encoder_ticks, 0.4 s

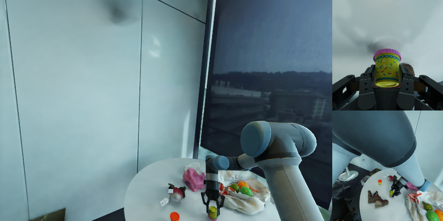R joints -194 -50 91 -96 -83 15, 533 38 56, -53 25 -81, -50 -86 6, 41. Camera -4 537 707, 94 -31 -14, -31 -95 7
-155,1481,3083,958,1102,2224,41

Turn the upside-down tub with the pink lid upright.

-59,1388,3269,574,907,2600,0
